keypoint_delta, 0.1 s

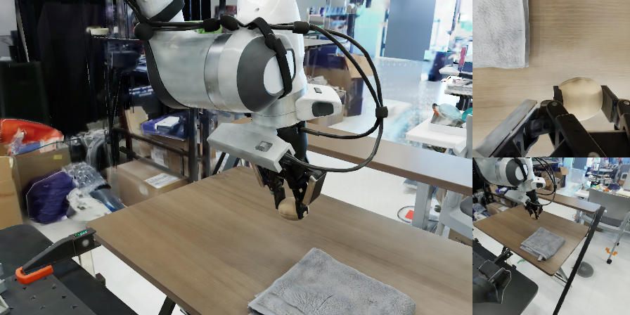R 93 319 624, 16 98 15, -69 0 72, 43. Camera 400, 0 35 94, 100 0 0

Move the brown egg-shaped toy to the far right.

R536494495469500527524500469
